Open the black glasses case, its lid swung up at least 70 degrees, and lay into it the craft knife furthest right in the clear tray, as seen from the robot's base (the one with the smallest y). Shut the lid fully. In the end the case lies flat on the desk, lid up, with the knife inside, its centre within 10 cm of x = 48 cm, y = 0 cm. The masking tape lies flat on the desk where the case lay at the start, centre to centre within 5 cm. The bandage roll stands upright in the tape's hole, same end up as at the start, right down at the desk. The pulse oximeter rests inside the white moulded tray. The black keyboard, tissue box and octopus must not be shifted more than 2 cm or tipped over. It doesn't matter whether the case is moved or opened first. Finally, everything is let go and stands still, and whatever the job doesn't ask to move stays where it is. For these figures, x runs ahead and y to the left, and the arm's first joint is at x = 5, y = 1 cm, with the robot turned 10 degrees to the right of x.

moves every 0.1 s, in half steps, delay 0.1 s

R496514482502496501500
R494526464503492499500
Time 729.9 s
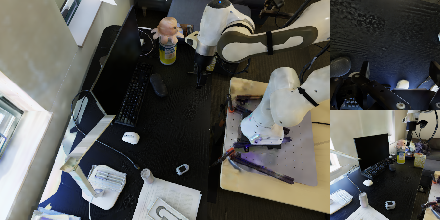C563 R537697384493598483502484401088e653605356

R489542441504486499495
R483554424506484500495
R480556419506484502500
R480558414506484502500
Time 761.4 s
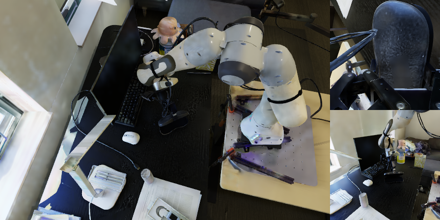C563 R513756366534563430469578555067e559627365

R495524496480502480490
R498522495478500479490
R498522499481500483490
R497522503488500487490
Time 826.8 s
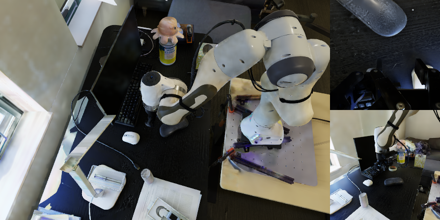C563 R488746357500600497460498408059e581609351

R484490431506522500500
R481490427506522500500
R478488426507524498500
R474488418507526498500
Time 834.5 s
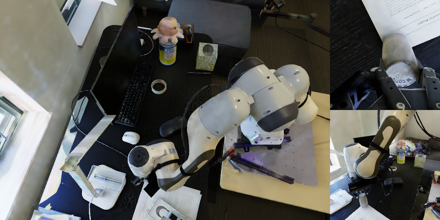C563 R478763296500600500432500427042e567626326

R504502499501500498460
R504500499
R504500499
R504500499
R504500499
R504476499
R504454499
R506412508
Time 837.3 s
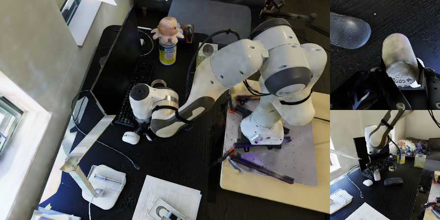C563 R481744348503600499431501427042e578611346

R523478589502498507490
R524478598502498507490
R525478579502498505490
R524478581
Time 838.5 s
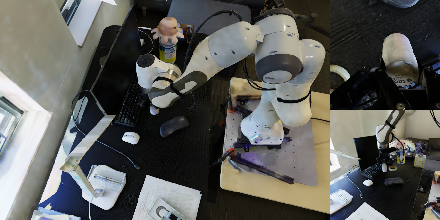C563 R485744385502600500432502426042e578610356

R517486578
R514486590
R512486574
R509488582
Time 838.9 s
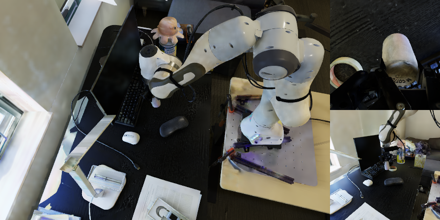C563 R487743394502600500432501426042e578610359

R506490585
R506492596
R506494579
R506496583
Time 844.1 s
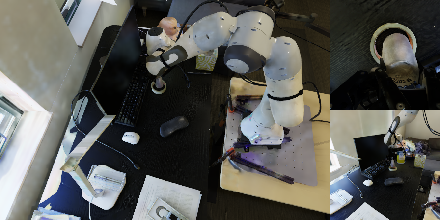C563 R491756431501600499432500426042e566621372

R493544514
R490542516
R490540516
R488538515
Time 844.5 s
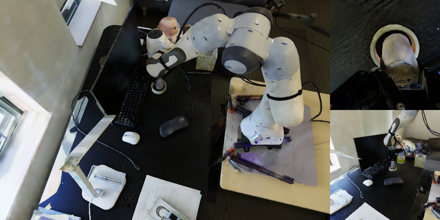C563 R491759431501600500432501426042e565622372

R486538514
R486532514
R485528514
R485522514
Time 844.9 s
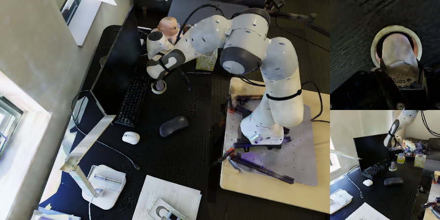C563 R492761431502600500432501426042e564623373

R485520514
R483520513
R483520513
R485518512
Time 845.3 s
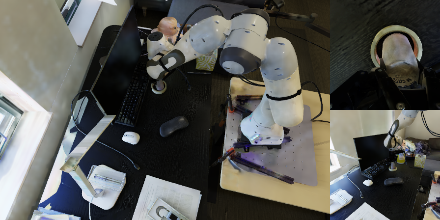C563 R491762432501600500432501426042e563624373

R488514510
R489508507
R492502504
hold
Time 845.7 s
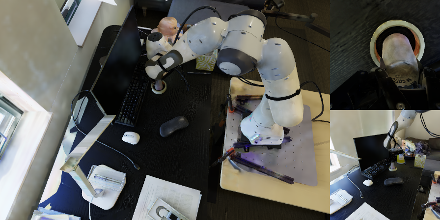C563 R490764433500600500432500427042e562625374

hold
R505502498
R505502498
R505502498
R505502498
R506502496
R505502498
R505502498
R505502498
R505502498
R505502498
R505502498500500500530
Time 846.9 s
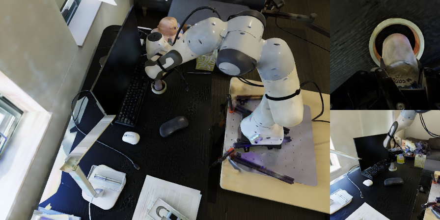C563 R489764433500600500432500427042e561626374

R503502497500500500530
R503502497500500500530
R503500499500500500523
R496492501499500502510
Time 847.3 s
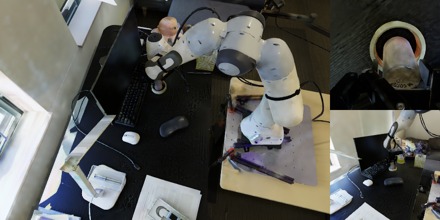C563 R491766433501600500432501427072e561626374

R493486502
R493486502
R493486502
R493486502
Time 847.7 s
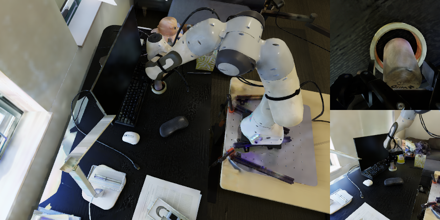C563 R491766433501600500432501427072e561626374

R493488502
R497492501
hold
R501480498
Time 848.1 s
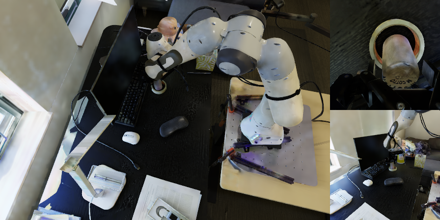C563 R490764433500600500432500427072e562626374

R501462496
R502426494
R507396492
R515378476501500496516
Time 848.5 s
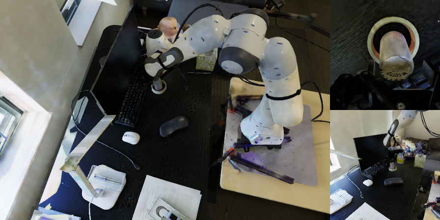C563 R488759433498600499432498427072e564623373

R522372457504502495516
R527386431505504493515
R534402412505504493500
R535428421505504491500
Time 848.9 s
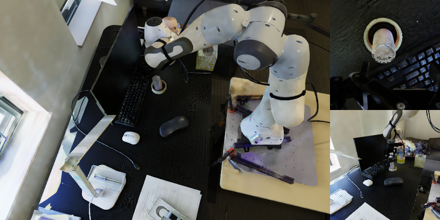C563 R487738426497600498433496426087e574614369

R536448436505504491500
R534472465506504494500
R530490487506504494500
R527502501506506494500
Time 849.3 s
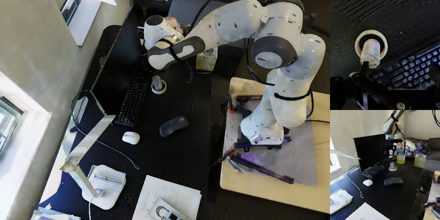C563 R488731417497600497434496425087e581609366

R523506508507506492500
R519504507509506493500
R515504505508504494500
R512502502506504496500
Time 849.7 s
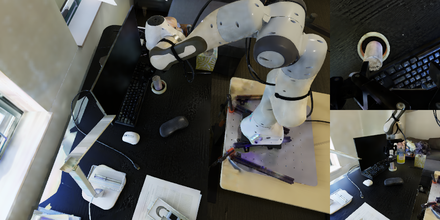C563 R491731418499600499433498426087e582608366

R506500500
R504498501
hold
hold
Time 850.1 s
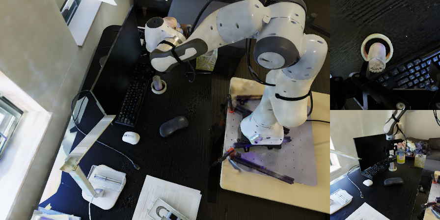C563 R491732418500600500432500427087e582608365

hold
hold
hold
hold
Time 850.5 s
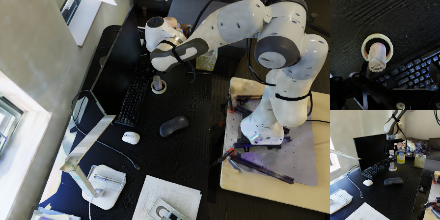C563 R492731418500600500432500427087e583608365

hold
hold
hold
hold
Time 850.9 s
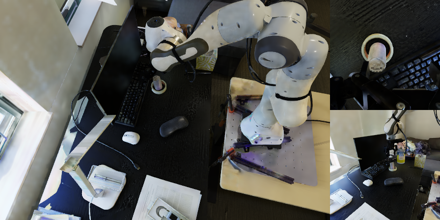C563 R492731418500600500432500427087e583608365

hold
hold
hold
hold
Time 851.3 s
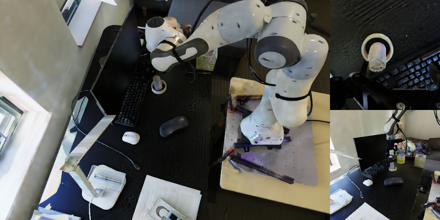C563 R491731418500600500432500427087e583608365

hold
hold
hold
hold
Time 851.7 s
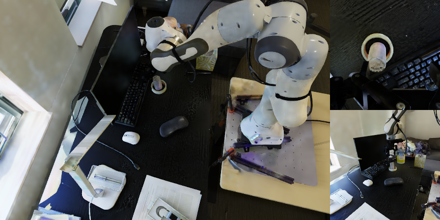C563 R491731418500600500432500427087e583608365

done
